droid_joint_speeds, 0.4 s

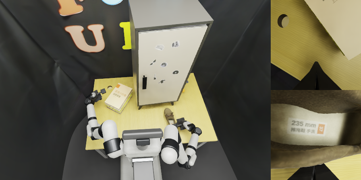R joints 35 30 38 -103 -45 -52 -60, 296 -358 30, 37 34 -86, 87 18 45, 0. L joints -11 27 12 -82 -37 2 -74, 559 357 155, 39 -31 -87, -88 -39 -26, 0. Camera -195 23 1364, 56 0 -83, -4 -100 -3

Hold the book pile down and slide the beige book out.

[0.19, -0.24, -0.10, -0.44, -0.12, 0.21, -0.12, 1.00, 0.00, 0.00, 0.00, 0.00, 0.00, 0.00, 0.00, 1.00]
